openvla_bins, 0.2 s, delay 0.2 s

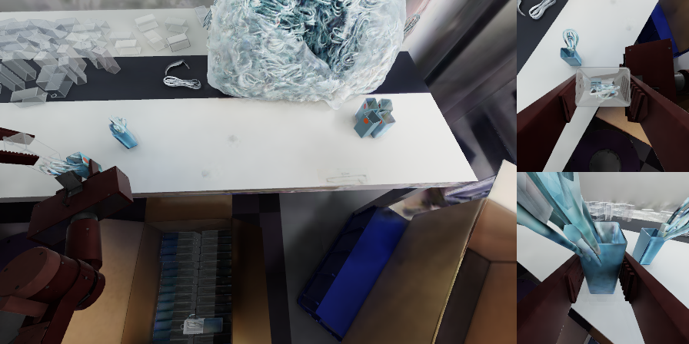R -406 -6 482, -51 -60 62, 84 -49 22, 29. L -410 -41 359, 42 12 90, 52 78 -35, 41. Camera 1169, 0 -42 -91

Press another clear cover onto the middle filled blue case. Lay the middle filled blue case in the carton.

128 128 128 128 128 128 0 128 125 137 128 128 128 0
